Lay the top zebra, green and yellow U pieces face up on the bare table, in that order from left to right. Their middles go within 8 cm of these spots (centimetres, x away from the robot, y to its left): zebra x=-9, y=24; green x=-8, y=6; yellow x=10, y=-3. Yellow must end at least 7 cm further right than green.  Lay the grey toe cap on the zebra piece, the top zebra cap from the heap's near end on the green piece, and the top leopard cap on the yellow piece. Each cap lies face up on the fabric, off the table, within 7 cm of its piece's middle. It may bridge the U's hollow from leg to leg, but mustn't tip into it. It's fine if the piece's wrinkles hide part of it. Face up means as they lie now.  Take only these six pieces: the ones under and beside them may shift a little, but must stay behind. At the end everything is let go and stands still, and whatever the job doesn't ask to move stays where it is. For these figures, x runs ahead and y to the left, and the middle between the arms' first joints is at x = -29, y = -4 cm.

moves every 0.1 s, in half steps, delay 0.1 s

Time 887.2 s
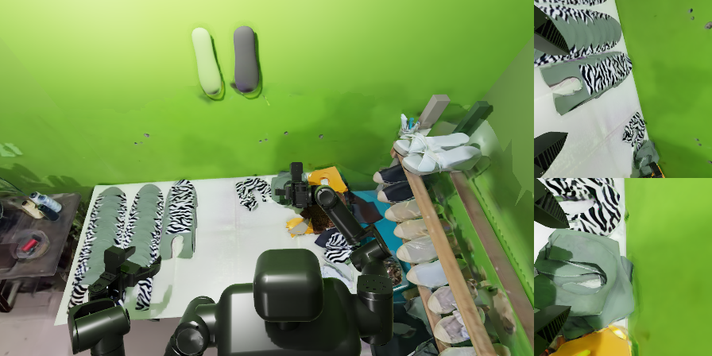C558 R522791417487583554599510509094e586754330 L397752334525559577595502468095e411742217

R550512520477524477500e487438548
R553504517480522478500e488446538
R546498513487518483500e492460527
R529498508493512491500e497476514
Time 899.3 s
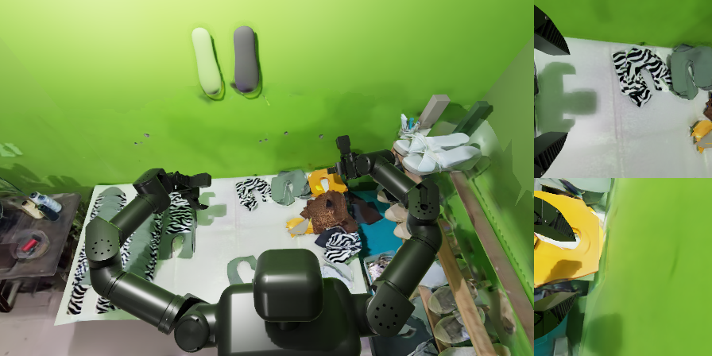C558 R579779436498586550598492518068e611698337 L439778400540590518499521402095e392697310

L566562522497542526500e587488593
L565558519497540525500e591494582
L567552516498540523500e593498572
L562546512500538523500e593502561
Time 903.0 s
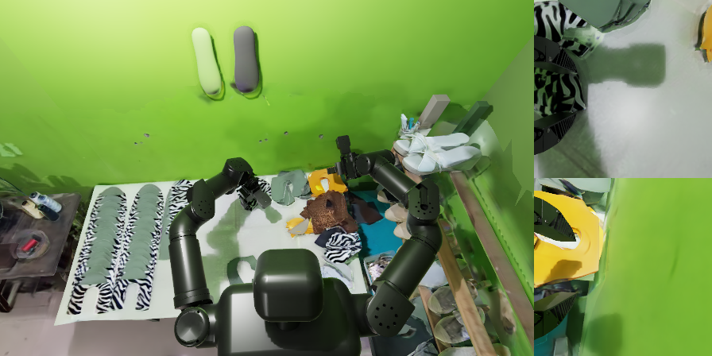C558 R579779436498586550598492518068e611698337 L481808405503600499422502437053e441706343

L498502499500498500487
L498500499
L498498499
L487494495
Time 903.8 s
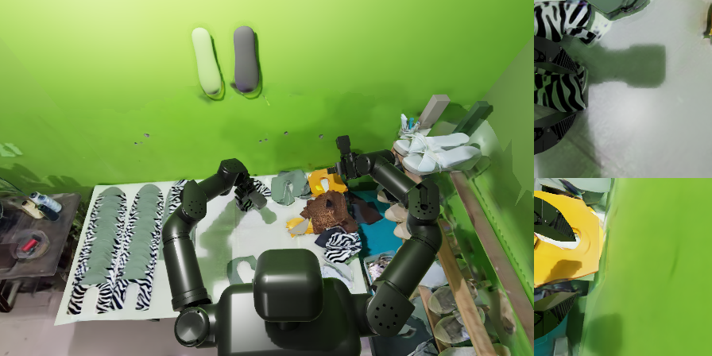C558 R579779436498586550598492518068e611698337 L476808403503600498423501436053e434705342

L481484495
L484488496
L496480499
L505468504
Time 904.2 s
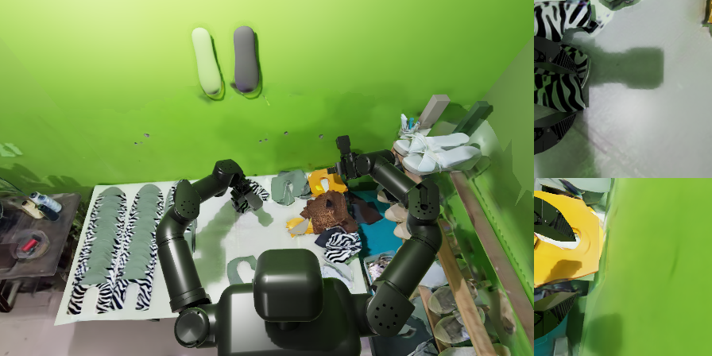C558 R579779436498586550598492518068e611698337 L472806402503600498423501436053e431703341

L505462504
L507462505
L508464503
L508464503
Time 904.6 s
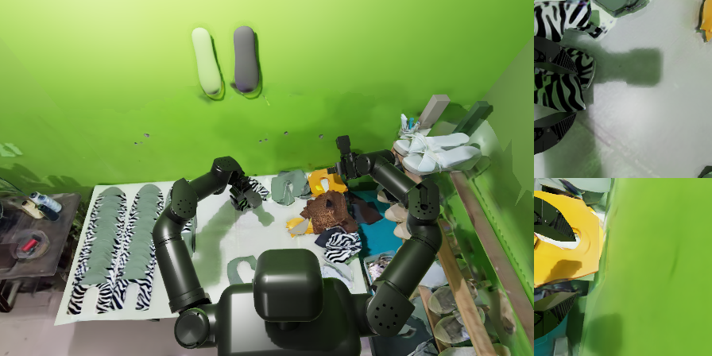C558 R579779436498586550598492518068e611698337 L472800402503600498423501436053e429700340

L507474505
L509474505e492496497
L508470503e491492497
L510466502
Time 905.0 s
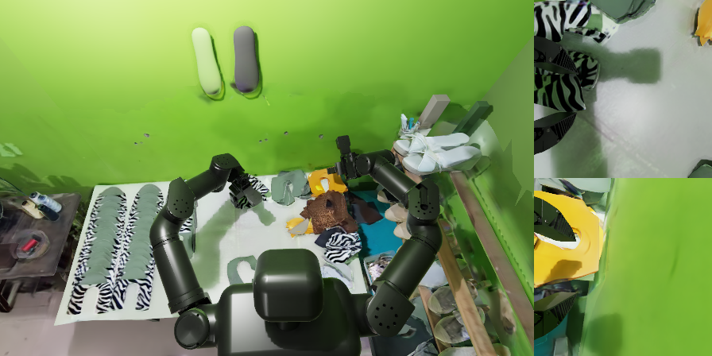C558 R579779436498586550598492518068e611698337 L472796402502600498423501436053e428697339

L508464501
L507462505
L507462505
L508474503
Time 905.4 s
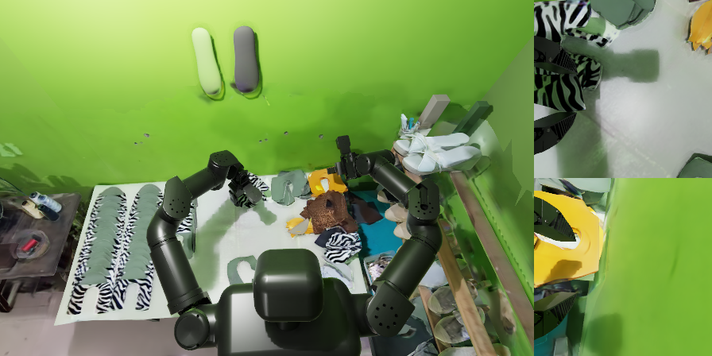C558 R579779436498586550598492518068e611698337 L472790402502600498423501436053e427695338

L508486503
L508494501
L508494501
L506494500
L506494500
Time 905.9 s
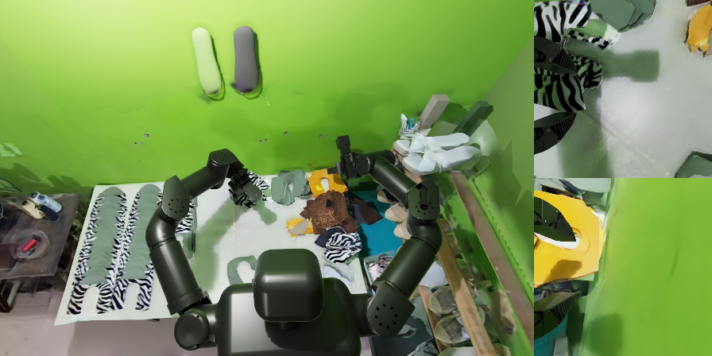C558 R579779436498586550598492518068e611698337 L472788402503600499423501436053e426694338

L506494502
L503496503
hold
hold
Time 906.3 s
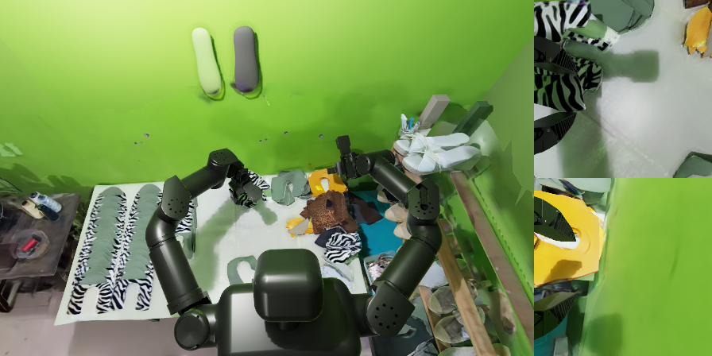C558 R579779436498586550598492518068e611698337 L472788402503600499423502436053e426694338

hold
L499500497e496500499
L489508483496502499490e485504495
L476516466493506495490e466512488
L464526447489506494490e448520479
L458532427488508493490e434526470
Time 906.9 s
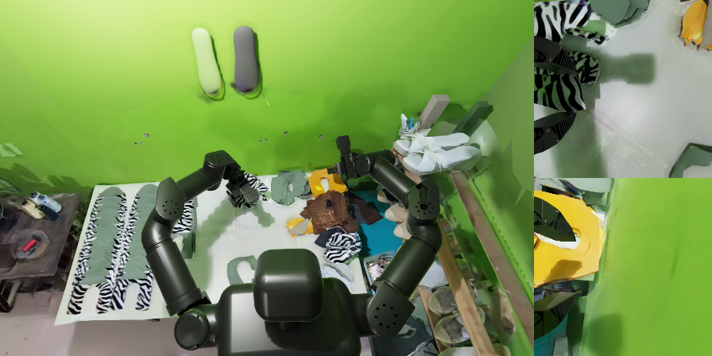C558 R579779436498586550598492518068e611698337 L469789398505600496422502438053e421695336

L456534411486510491490e423532459
L451532399487512489490e415534446
L446528391488512487490e411536434
L447522383490514488490e412538421
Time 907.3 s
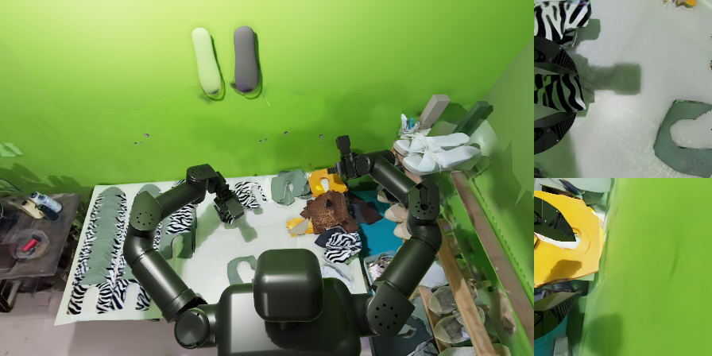C558 R579779436498586550598492518068e611698337 L459795380511599488417502444053e406701326

L446518378493514489490e415536407
L448512375496514488490e419534394
L446504374500514489490e428530382
L449500377503512492490e440524374
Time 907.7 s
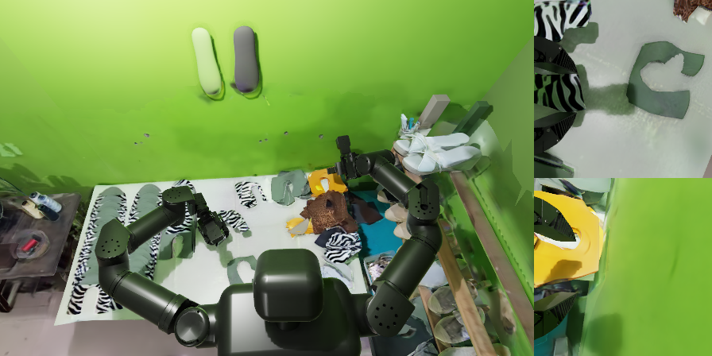C558 R579779436498586550598492518068e611698337 L446798356518597483413508452053e389708306

L450496380505512498490e452518370
L451492382506512500490e465510368
L456488386508512503490e478502368
L458488393508510507490e490496375
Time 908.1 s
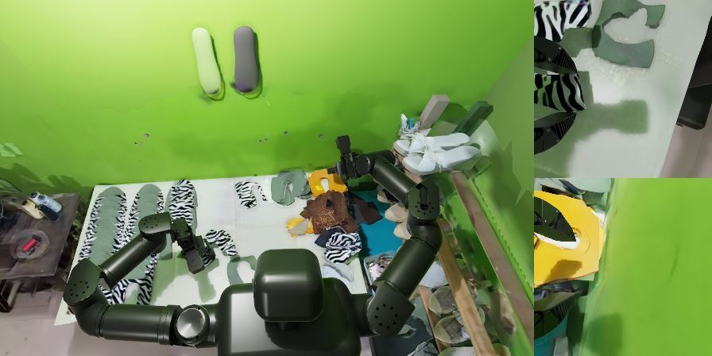C558 R579779436498586550598492518068e611698337 L435796332517598487409511460053e379711279

L462488401509510512490e501490381
L466486411509508512490e509488393
L473484422507508511490e513486405
L475488434504506512490e515484423
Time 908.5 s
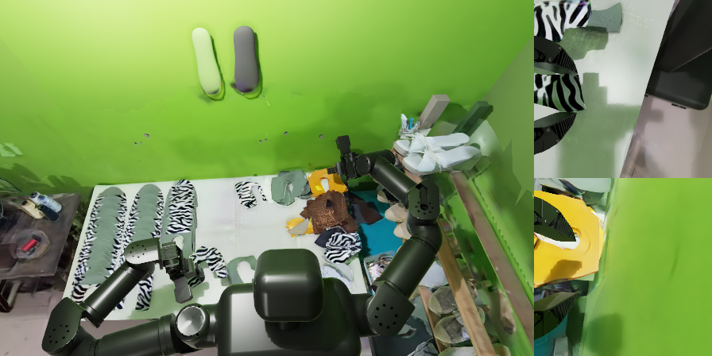C558 R579779436498586550598492518068e611698337 L426793311508599493406505467053e380709254

L481490446502506511490e516486440
L487492459501504509490e514488456
L494496476e510492472
L496498488e504496489
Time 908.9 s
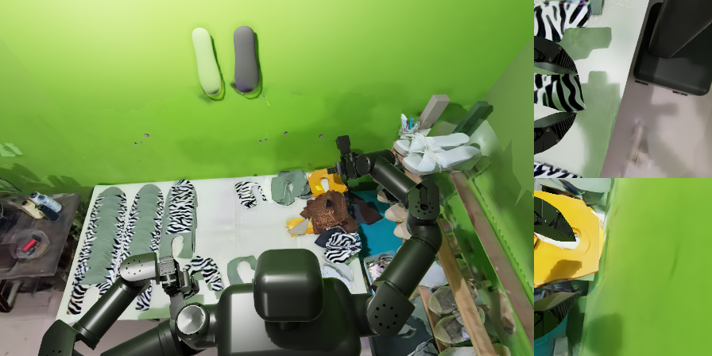C558 R579779436498586550598492518068e611698337 L423792304502600495405500470053e382707244

L498500495
L499500496
L501502496
L501502496
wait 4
L500512500
L500524500
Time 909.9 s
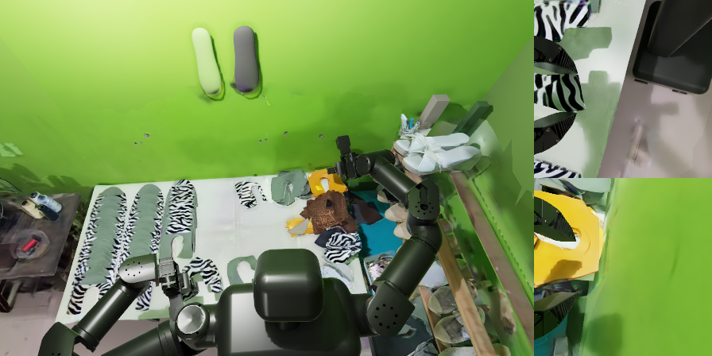C558 R579779436498586550598492518068e611698337 L423792303501600495405499470053e382707244

L501528498
L501528498
L501530498
L501530498
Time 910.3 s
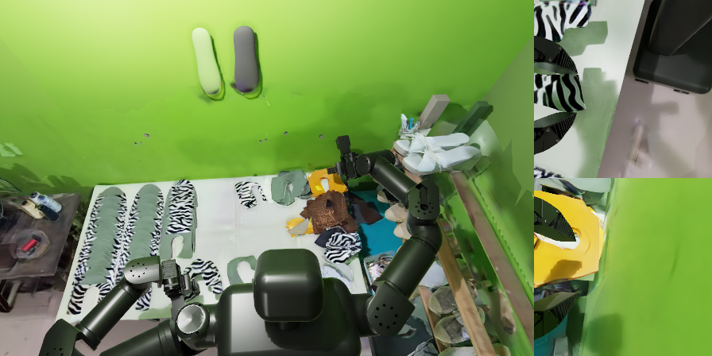C558 R579779436498586550598492518068e611698337 L423797303501600495405500470053e382707245

L501530498
L500528500
L499528497
L499528497
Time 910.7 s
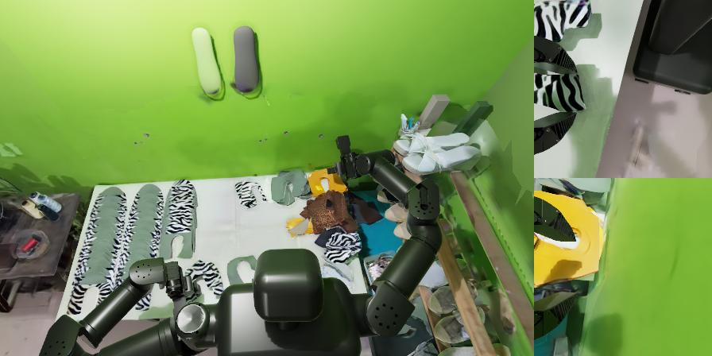C558 R579779436498586550598492518068e611698337 L423804303501600495405500470053e381708248

L501528498
L500524500
L498514499
L498512499
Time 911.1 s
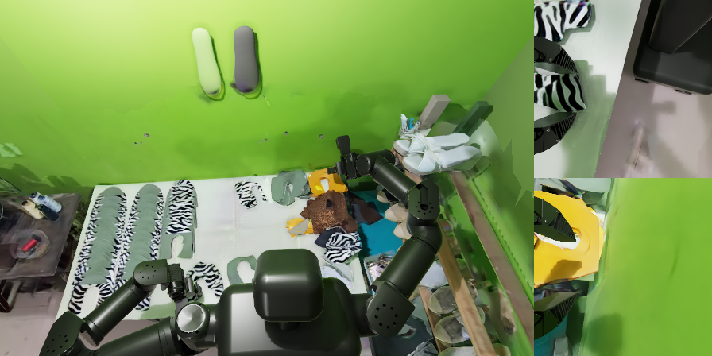C558 R579779436498586550598492518068e611698337 L423808303501600494405500470053e380709249

L500514500
L501510498500500500514
L500504500500500500512
L500502500500500500509
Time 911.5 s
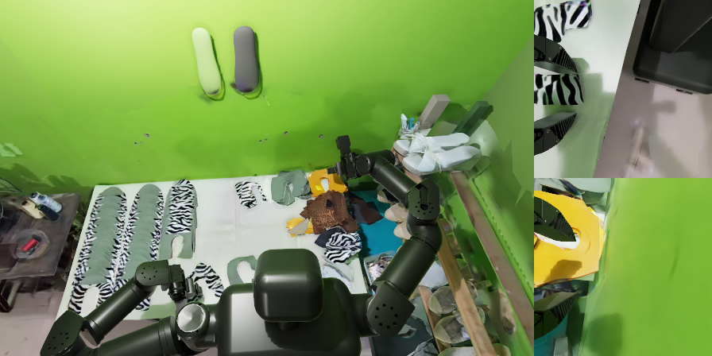C558 R579779436498586550598492518068e611698337 L423810303501600495405499470061e380709250

hold
hold
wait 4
L500490500
L500478500
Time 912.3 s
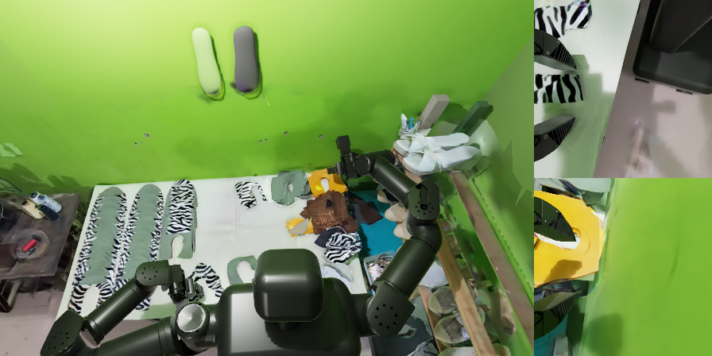C558 R579779436498586550598492518068e611698337 L423810302501600494405500470063e380709250

L497470503502500501492
L498468506502500501492
L498468506502502501494
L498470506
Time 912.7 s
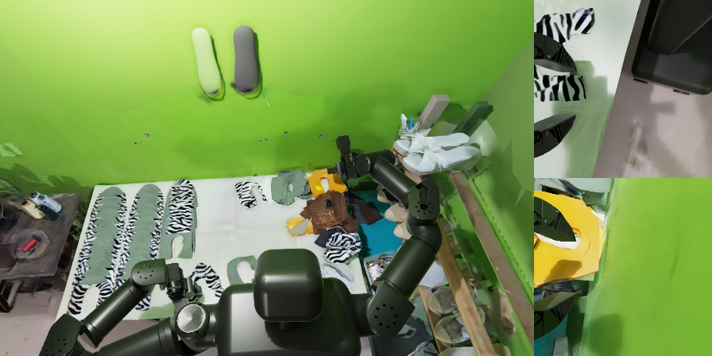C558 R579779436498586550598492518068e611698337 L423804302502600494405500470056e381708248

L498482506
L499492504
L499496502
L499496504
